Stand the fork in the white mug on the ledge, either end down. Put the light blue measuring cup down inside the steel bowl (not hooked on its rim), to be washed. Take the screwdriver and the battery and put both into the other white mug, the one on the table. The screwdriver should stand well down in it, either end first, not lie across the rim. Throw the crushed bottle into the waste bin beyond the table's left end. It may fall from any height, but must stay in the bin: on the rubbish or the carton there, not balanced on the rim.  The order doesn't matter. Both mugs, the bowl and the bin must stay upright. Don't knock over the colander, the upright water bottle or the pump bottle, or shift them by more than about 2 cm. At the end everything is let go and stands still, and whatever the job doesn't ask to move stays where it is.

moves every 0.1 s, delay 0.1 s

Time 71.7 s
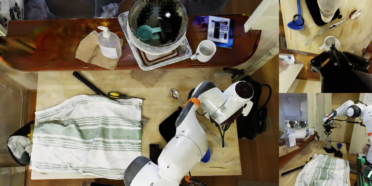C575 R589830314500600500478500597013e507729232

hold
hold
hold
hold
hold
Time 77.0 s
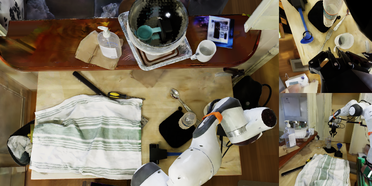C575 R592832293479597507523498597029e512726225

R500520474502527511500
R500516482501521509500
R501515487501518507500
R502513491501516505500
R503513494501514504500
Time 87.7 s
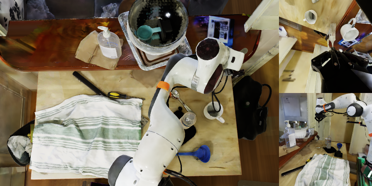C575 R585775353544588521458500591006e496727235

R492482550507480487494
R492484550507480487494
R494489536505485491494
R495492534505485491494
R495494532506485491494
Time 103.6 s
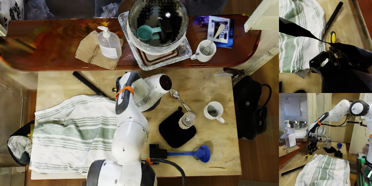C575 R478849338450586510515497599022e481726237

R497487487496500501490
R497487487497500501490
R497486490
R498487492
R499491495
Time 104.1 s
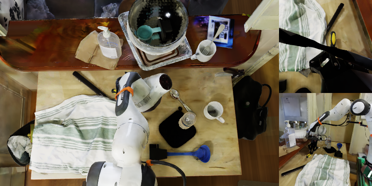C575 R478847336450586508515500599022e481724236

R499496497
hold
R499503501
R500504502
R501503503
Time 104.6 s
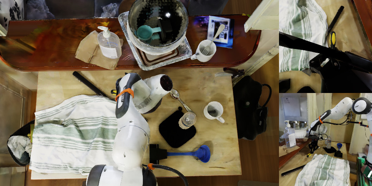C575 R477845334449586507515501599022e482722233

R501503503
R501503503
R501503503
R501503503
R501502503
R514497496499501495490
R526492490498502490490
R536486483498503486490
R541479480498504484490
R541474477498504484490
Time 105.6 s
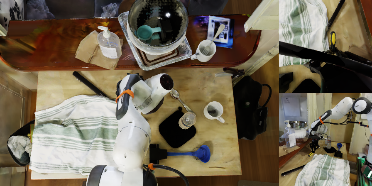C575 R485845333458590506516501599022e482721232

R539473476498504484490
R539474478498504484490
R540475480498504484490
R540477482498504484490
R541478485498504484490
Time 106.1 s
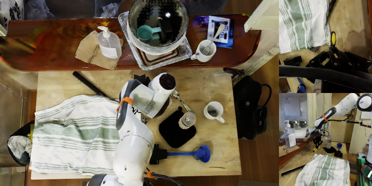C575 R502837327478598503520501598022e482717225

R541478487497504485490
R541478489497504485490
R542478492497504485490
R543477495497504485490
R543476497496503485490
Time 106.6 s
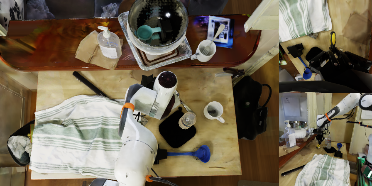C575 R520831324499600500524500597022e482715222

R543476498496503486490
R543477498495503486490
R544478499495504485490
R545481499494504485490
R546483499493504484490
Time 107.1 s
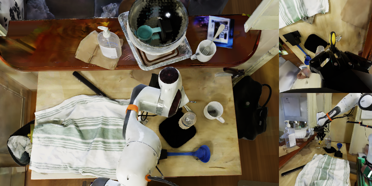C575 R537823323517598496528499596022e483715222

R546484499493504484490
R547485498493504483490
R548485498493504483490
R548485497493504483490
R548485495492504483490
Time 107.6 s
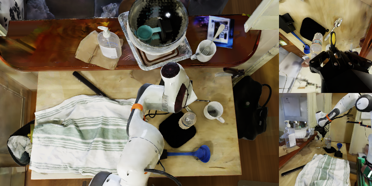C575 R555818321536593489532499595022e483717225

R548485493492504482490
R547486493492504482490
R547487491492504482490
R544488491492504483490
R539488491492504484490
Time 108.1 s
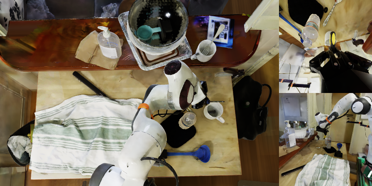C575 R573814318553582480535499594022e483720231

R533489493493503486490
R521490497495502490490
R516490497496502491490
R514490497496502492490
R513490496496502492490
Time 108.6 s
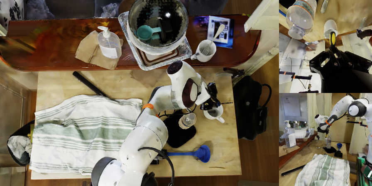C575 R583813315563574475538499593022e483724235

R512491496496502493490
R511492496496502494490
R510492497496501494490
R510491497496501494490
R510491497497501494490
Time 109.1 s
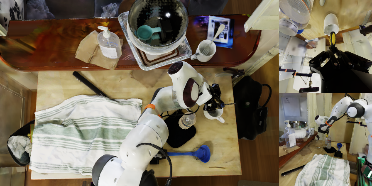C575 R588812313566569472539500592022e483725237

R507491498497501495490
R504492499498501496490
R501492500498501497490
R500492501498501497490
R500492501498500497490
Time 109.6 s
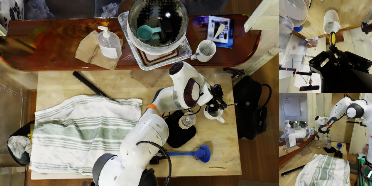C575 R590812313568567471540500592022e483726238

R500492500498500497490
R500494500
R500496500
hold
hold
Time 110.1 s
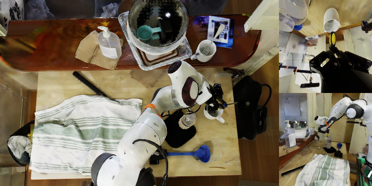C575 R590810313570565470540500592022e482727238

hold
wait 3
R500515500
R501530499
R501543499
R501550500
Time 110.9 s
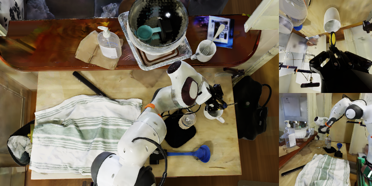C575 R590813312570564468540501591022e482728240

R501542501
R501537502502500502490
R500531503503500503490
R499528503503500504490
R498523503503499504490
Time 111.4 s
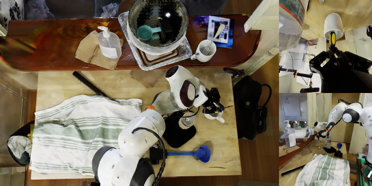C575 R591825312571562467541502591022e481733245

R498521503504499504490
R497520503504500504490
R497520502504500504490
R497520502503500504490
R497518502503500504490
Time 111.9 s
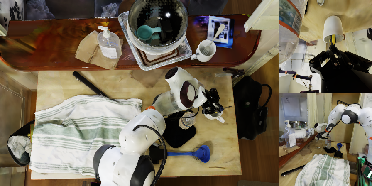C575 R591830312572562468540501592022e482735246

R497518502503500504490
R497518502503500504490
R497516502504500505490
R497514502504500505490
R497512502504500505490
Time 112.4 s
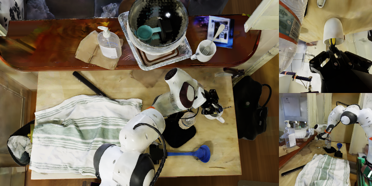C575 R591833312572561468540502592022e482737247

R496511502504500505518
R495510502503500505518
R496508500503500504518
R497505499502500503511
R497503499
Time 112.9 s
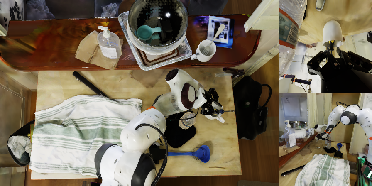C575 R591835313570564469540500592039e483737247

R497501498
R497499498
R498498498
R498498499
R499498499
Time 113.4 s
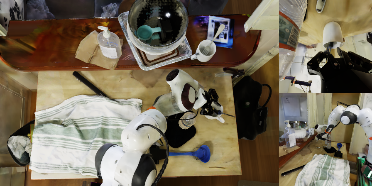C575 R591836313570565470540500592040e483737247

hold
hold
hold
hold
hold
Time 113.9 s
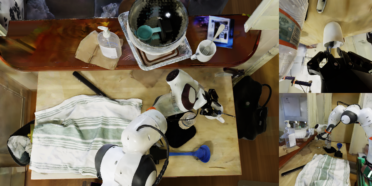C575 R590835312569566470540500592040e483736247

hold
R488483508
R476466516
R461454523500497501500
R450448525500495502500
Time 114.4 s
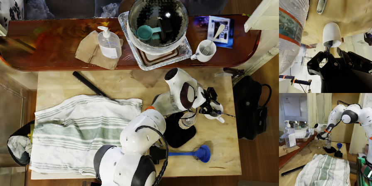C575 R587832315569566471539499592040e482734245

R447458520500491503500
R449470514500489504500
R453481507500487505500
R455487502500486504500
R455489501501485504500
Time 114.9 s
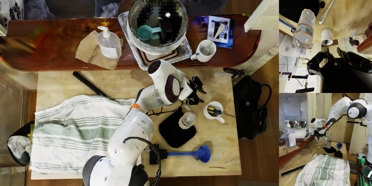C575 R568819325569570482526499596040e476725237

R454491501501485504500
R453492499501485505500
R452493498501485505500
R453494497501485505500
R454495495501486504500
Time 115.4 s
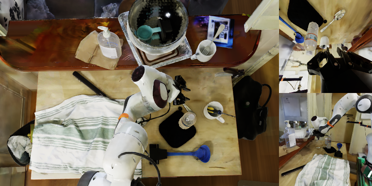C575 R550817327565576495508499600040e475717226

R454496494501486504500
R455497493501487504500
R455499493500487503500
R456499492500488503500
R456500492500488503500
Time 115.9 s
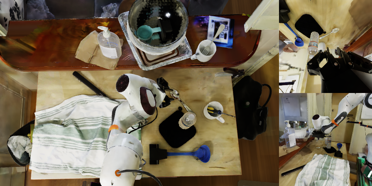C575 R530817326560580507491498600040e475712216

R457501491500489503500
R458502490500489503500
R459502490500489503500
R460503490500490502500
R460503489500490502500
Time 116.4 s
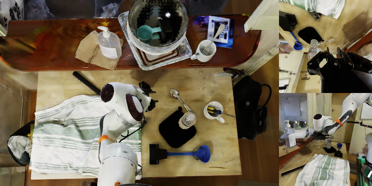C575 R511818324553584515476498597040e476709208

R460504489500490502500
R460505489500491502500
R461506489500491502500
R462506489500492502500
R462507489500492502500
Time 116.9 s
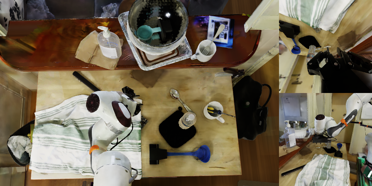C575 R493820320546586521464497593040e477707203

R462507489500492502500
R461508488499493502500
R461509488499493502500
R460509488499494502500
R460510488499494503500
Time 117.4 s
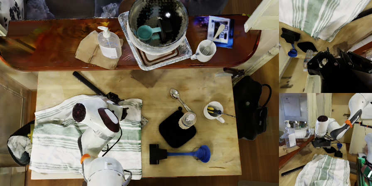C575 R476823316541588525452497588040e476706200

R459510488499495504500
R459510488499495504500
R459510488499495504500
R459510489498495504500
R458510489498495504500
